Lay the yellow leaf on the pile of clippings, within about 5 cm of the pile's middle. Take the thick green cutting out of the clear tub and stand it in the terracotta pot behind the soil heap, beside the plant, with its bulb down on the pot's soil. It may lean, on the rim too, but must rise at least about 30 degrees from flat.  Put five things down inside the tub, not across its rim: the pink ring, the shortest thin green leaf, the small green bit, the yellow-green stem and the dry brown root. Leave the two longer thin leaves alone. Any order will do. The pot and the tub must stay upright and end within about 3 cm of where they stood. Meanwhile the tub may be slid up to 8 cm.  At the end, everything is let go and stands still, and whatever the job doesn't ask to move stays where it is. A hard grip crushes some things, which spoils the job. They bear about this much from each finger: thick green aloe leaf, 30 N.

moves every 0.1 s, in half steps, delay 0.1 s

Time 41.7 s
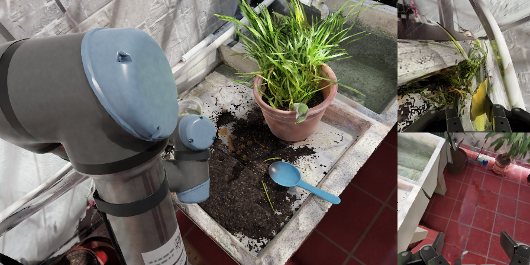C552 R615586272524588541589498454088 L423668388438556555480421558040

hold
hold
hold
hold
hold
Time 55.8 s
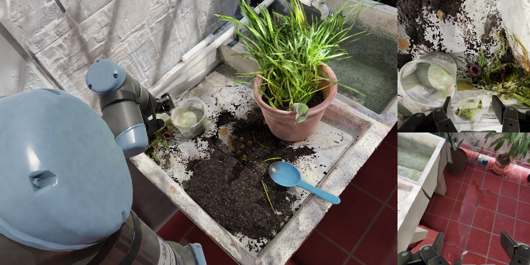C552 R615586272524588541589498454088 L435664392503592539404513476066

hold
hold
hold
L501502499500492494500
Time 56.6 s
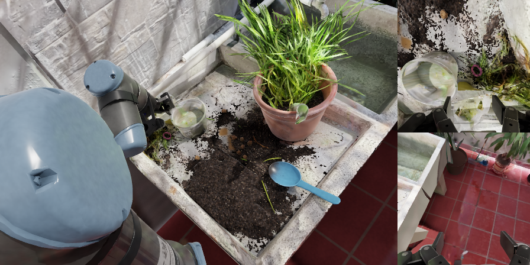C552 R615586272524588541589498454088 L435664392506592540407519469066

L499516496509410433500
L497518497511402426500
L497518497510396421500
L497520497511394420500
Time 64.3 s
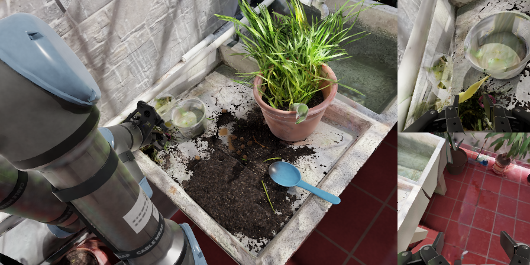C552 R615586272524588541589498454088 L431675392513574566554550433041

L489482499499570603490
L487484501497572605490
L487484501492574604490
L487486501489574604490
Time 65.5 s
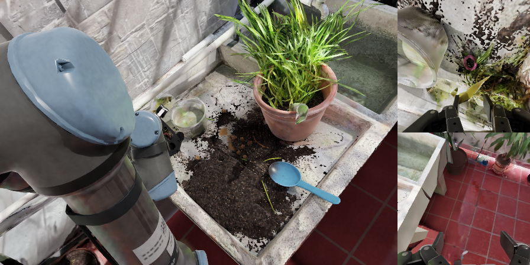C552 R615586272524588541589498454088 L426671392473572563421520443041

L477504507488552573490
L471512510493534549490
L470518508496520528490
L470520508498510513490
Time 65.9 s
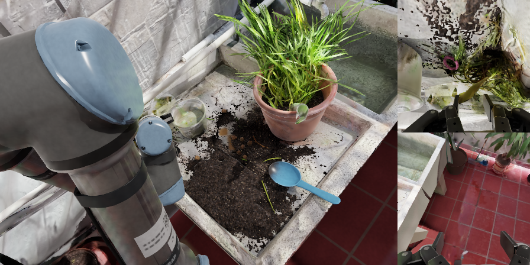C552 R615586272524588541589498454088 L423672393466566567408493461041

L473522508500504506490
L477520507
L484516506
L490510504
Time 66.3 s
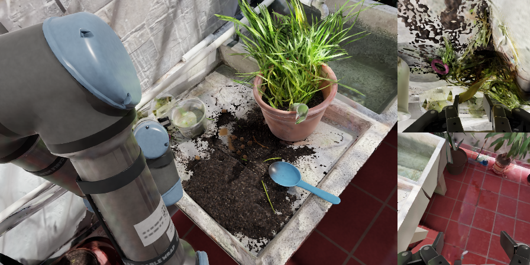C552 R615586272524588541589498454088 L420674394466566567408490462041

L494506503
L497504503
hold
hold
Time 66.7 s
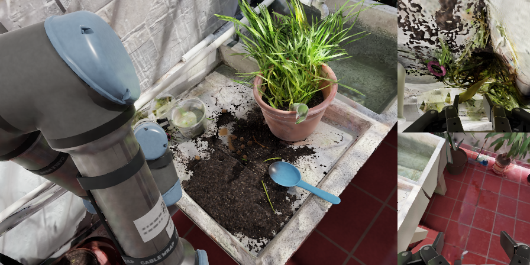C552 R615586272524588541589498454088 L419675394465566567408490462041

hold
hold
hold
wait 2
L500498500499500501518
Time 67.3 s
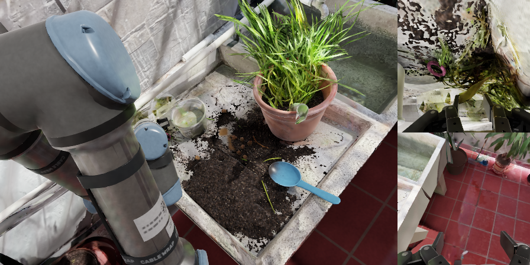C552 R615586272524588541589498454088 L419675395465565567408490462041

L501498499499500501518
L501498499499500501518
L501498499500500500518
L500498500500500500517
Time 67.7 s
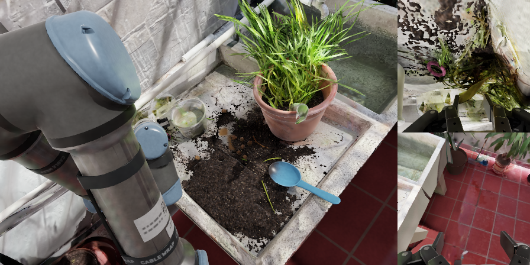C552 R615586272524588541589498454088 L419675394465566567408490462056

hold
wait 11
L505492490
L508482482
L516468470
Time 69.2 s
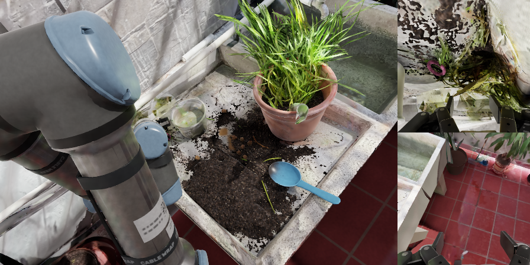C552 R615586272524588541589498454088 L419674394465566567408490462059

L523458460
L545446446489502497500
L569436433478502493500
L597442431458504486500
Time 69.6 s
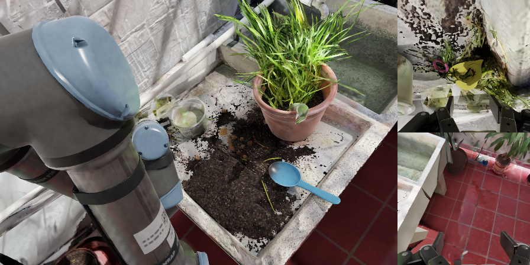C552 R615586272524588541589498454088 L423669389466567566408490463059

L594452437457504485500
L614458438442506480500
L595466447450504483500
L623470457435506478500
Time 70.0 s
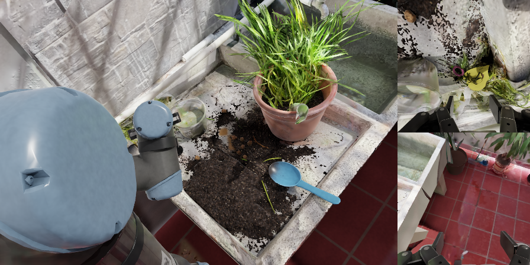C552 R615586272524588541589498454088 L435664382472581551406489467059

L649472463422508476500
L669486496409510471500
L683496524398510468500
L681510558393510465500
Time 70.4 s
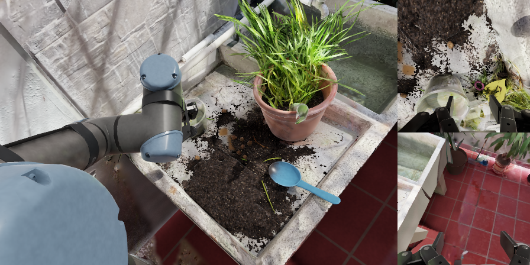C552 R615586272524588541589498454088 L452662380483596523404490474059

L677522583390510464500
L670530602387510464500
L667534614387510464500
L652550597402510469500
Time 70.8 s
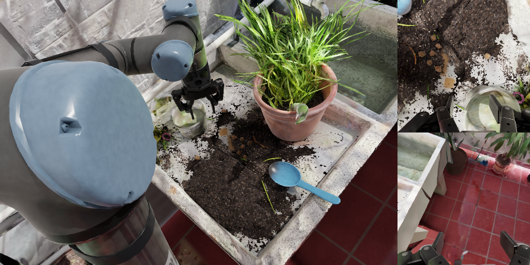C552 R615586272524588541589498454088 L473665391498597477402494482059

L638564575419508473500
L600568539446504482500
L569566511465502488500
L538548498481502493500
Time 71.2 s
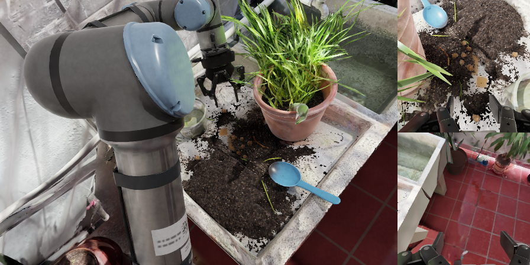C552 R615586272524588541589498454088 L488672400507585448401499486059

L520532493490500498500
L510516493
L506508497
L504504499
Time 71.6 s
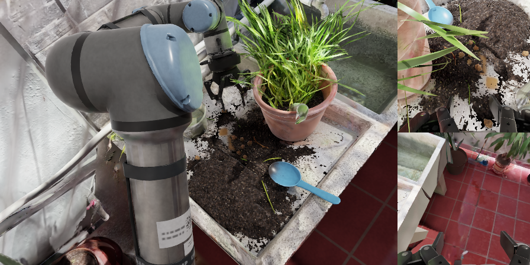C552 R615586272524588541589498454088 L490676399507583445401500486059

hold
hold
hold
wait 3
L500506494500502500461
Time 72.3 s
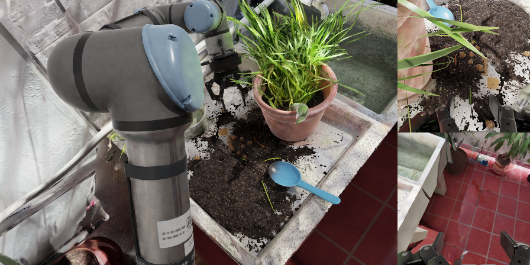C552 R615586272524588541589498454088 L491676399507583444401499486059

L499512490500502500461
L501530480500504500461
L500544470
L500548467500504500471
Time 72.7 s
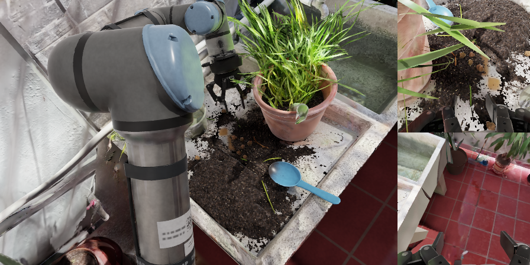C552 R615586272524588541589498454088 L491678397507583444401499487033

L502546469500502500486
L500538473
L501530477
L501520486
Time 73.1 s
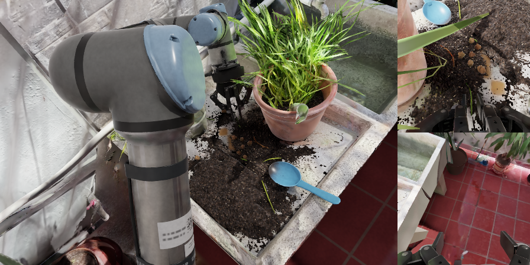C552 R615586272524588541589498454088 L491684394506583444401499488019

L500512492
L500506494
hold
hold
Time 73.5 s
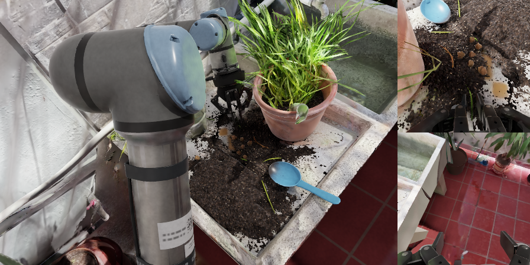C552 R615586272524588541589498454088 L491686393506583444401499488019

hold
hold
hold
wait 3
L500500500500500500480
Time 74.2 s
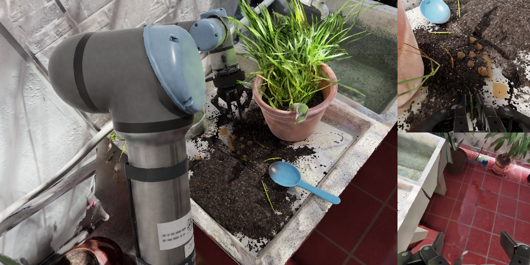C552 R615586272524588541589498454088 L491685393506583444401499488019

L500498500500500500480
L500498500500500500480
hold
L500500500500500500491
